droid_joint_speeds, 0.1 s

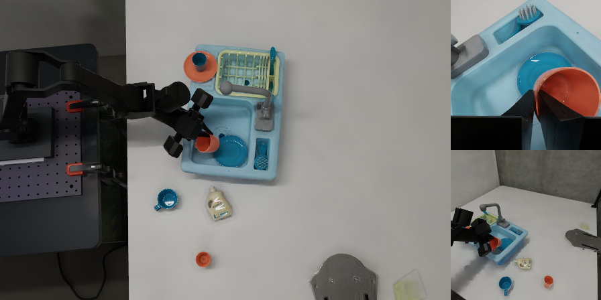R joints 1 122 58 21 16 40, 492 -38 139, 71 -26 -66, -58 -75 -33, 2. Camera 519 -348 1207, 1 24 -97, 100 -8 -1

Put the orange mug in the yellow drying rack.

[0.00, 0.04, -0.07, 0.32, -0.02, 0.00, 1.00]
